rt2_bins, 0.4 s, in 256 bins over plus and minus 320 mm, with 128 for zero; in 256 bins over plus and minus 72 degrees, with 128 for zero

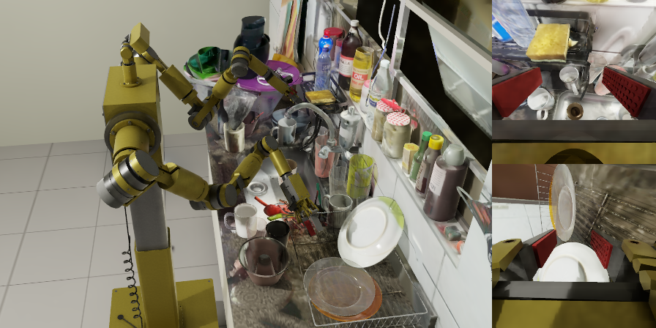R 580 -318 270, 34 -75 -58, -21 54 -82, 51. L 657 311 445, 73 12 -68, 13 -99 -3, 81. Camera 160 -1614 1462, 11 82 -56, 99 -14 0

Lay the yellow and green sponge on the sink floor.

0 128 128 128 128 128 128 91 149 140 128 129 128 123 0
